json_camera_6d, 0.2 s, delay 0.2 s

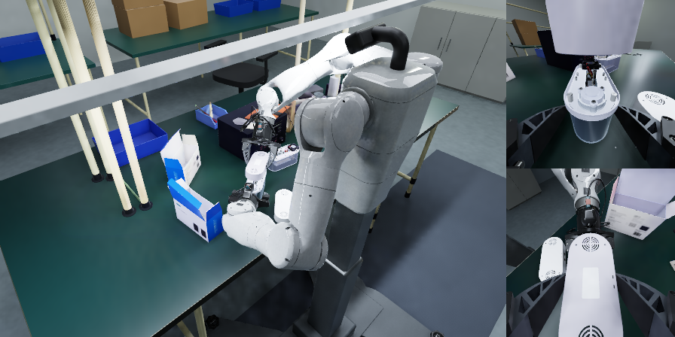R 19 -14 1235, -16 99 0, -97 -16 21, 70. L 3 96 1253, 18 -26 95, 98 12 -16, 86. Camera 867, 0 -79 -61
{"right": {"position": [0.019, -0.014, 1.235], "rotation": [-0.204, -0.036, -0.978, -0.966, -0.157, 0.207], "gripper": 0.070}, "left": {"position": [0.003, 0.096, 1.253], "rotation": [0.076, -0.958, -0.278, 0.980, 0.123, -0.156], "gripper": 0.086}}

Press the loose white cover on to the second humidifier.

{"right": {"position": [0.071, -0.089, 1.280], "rotation": [-0.365, -0.269, -0.891, -0.832, -0.334, 0.442], "gripper": 0.056}, "left": {"position": [0.005, 0.113, 1.190], "rotation": [0.068, -0.967, -0.245, 0.987, 0.101, -0.124], "gripper": 0.090}}
